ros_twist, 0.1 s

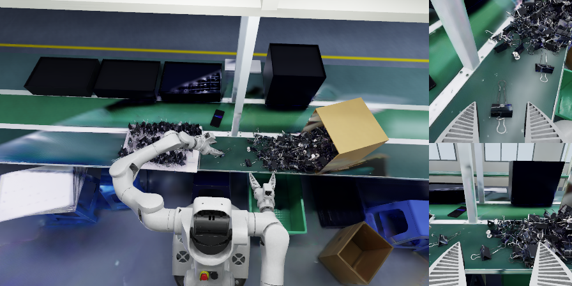R 332 -266 169, 93 -1 -38, -1 -100 2, 119. L 520 -15 107, 30 -57 -77, -89 -46 0, 76. Camera -164 -5 1422, 48 1 -88, 4 -100 1

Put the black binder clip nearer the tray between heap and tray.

finished: true
